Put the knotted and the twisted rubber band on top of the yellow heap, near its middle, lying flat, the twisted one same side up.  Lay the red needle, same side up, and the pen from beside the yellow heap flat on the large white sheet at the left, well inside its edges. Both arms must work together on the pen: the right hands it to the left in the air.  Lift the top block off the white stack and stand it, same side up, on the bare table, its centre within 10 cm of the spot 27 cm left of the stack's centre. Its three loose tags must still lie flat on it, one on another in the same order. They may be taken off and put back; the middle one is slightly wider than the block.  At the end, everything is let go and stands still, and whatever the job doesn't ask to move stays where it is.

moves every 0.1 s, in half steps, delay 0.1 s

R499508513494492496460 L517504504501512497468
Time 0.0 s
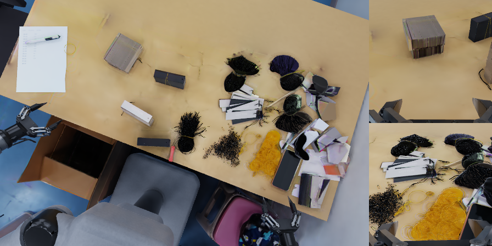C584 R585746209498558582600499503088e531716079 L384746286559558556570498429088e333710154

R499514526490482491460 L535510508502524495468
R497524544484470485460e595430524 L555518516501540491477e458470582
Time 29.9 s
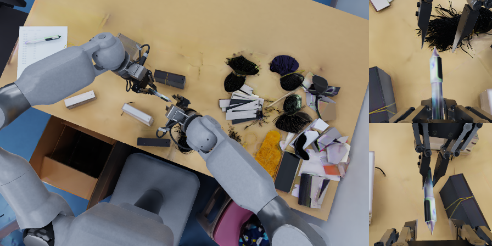C584 R492747295465581547552475582039e568646196 L473754304537590478450500413013e380652266

R593486450490500491500e512470429 L377508535500468500490
R598500453488500490500 L370508536500468500490
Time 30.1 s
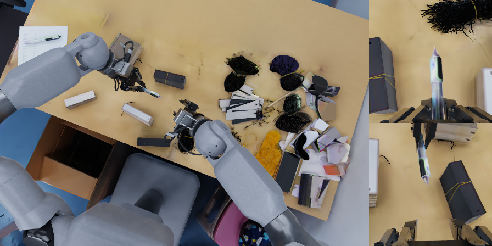C584 R500744290468584544550476583039e570643188 L462755307538591482459500409013e372653263

R600510454486502490500 L367508537500466500490e398538449
R602506458488502490500 L368508536500466500490e402544445
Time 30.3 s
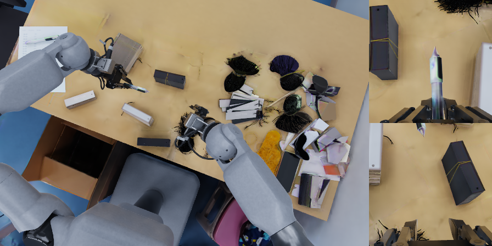C584 R509744284470587539549478584039e571642182 L448756311540591487470500405013e362656258

R604508457488502490500 L370510534499466498490
R602508458488502492500 L370508536499466498490
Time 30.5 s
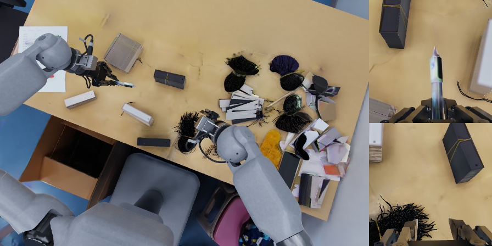C584 R519745279474590535548481585039e573641177 L435757315541591492482500402013e352660252

R602506458488502492500 L368514536500466500490
R601506456488502490500e499490462 L367516539500468500490
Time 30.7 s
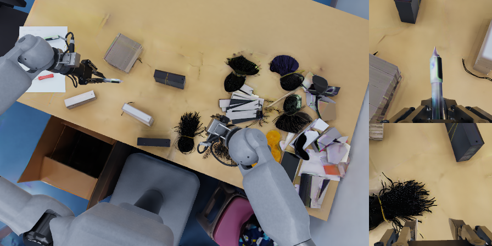C584 R529746274476592531547483586039e574641173 L422758318542591497493500400013e345664247

R602506458488502490500e498490467 L369522538500470500490
R601508456488502490500 L367524539500470500490
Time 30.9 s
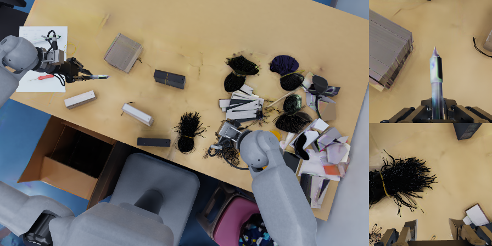C584 R539746270480594527547485587039e574640169 L409760322542591501504500400013e340668242

R602508458488502492500 L368530536500472500490e467550468
R601506456488502492500 L367534539500474500490e474546476
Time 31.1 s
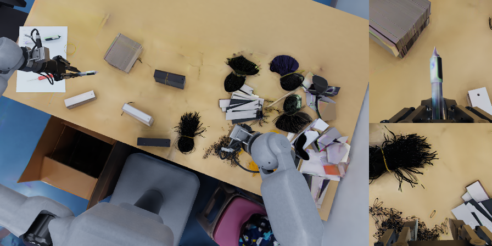C584 R549747265483596522546488588039e574640166 L396762325541591505513500401013e336673238

R604506457488502490500 L371538538499476498490
R601506456488502490500 L369540538500476500490
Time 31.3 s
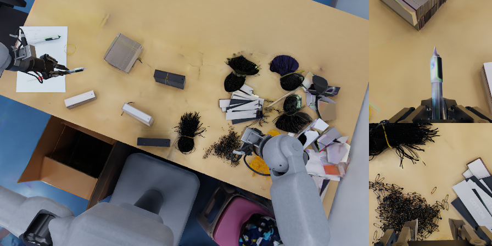C584 R559748260486597518546490588039e574640164 L384766329541591509521500402013e334677236

R601506456488502490500e514516480 L368544536500476500490
R603508455488502490500e518522480 L365546533500476500490
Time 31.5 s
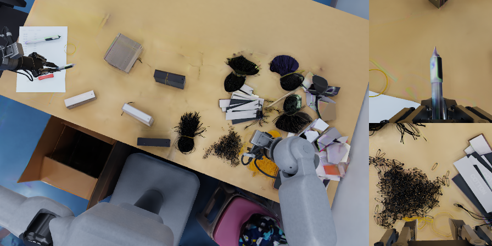C584 R569748255490599513545493589039e574640162 L372770333541590512529500404013e333679236

R597508457488502492500 L371546531499476503490
R593508457488502492500 L380542528499478503490
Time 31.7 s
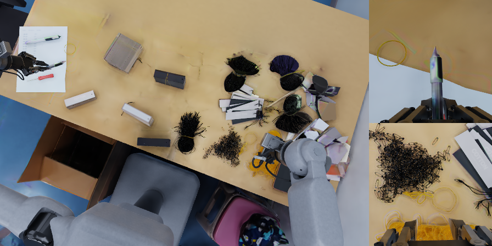C584 R579749251494599509545495589039e576642161 L359774336541590515536500407013e334679238

R575506466491502493500 L406532522499484503490
R557504476494502496500 L425526515499488503490
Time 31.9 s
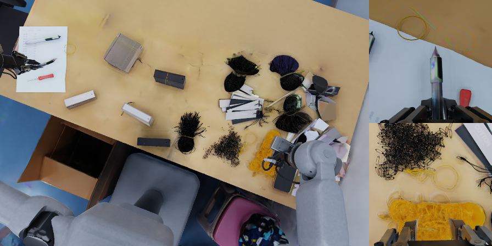C584 R587750246496600505545497589039e576643160 L349778338540590518542500409013e336680241

R531502486 L461520510499494503490
R513502495 L482520503
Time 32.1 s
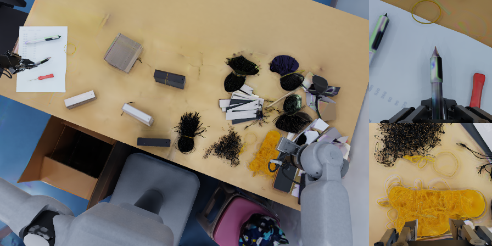C584 R591750245498600503545498589039e576643160 L343780340539590519545500411013e337680243

L498514501
L499510503
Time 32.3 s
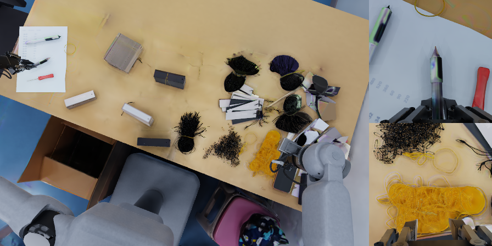C584 R592750244498600503545498589039e576643160 L342782340538591519545499411013e338681245

L501504502500500500514
L499500503500500500514
